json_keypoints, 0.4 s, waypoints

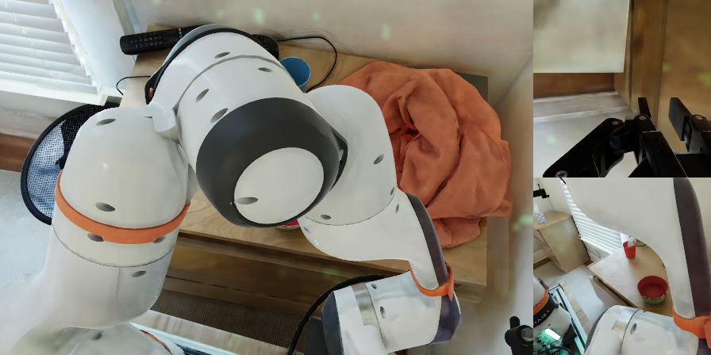R 157 -336 -45, 31 2 -95, 95 9 31, 26. Camera 2 -202 957, 40 11 -91, 27 -96 0
{"arm": {"points": [120.4, -338.4, 69.2, 135.6, -337.5, -52.0, 178.9, -333.5, -37.9]}}

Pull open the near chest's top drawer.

{"arm": {"points": [123.1, -336.1, 77.2, 139.4, -334.1, -43.9, 183.1, -330.6, -29.1]}}
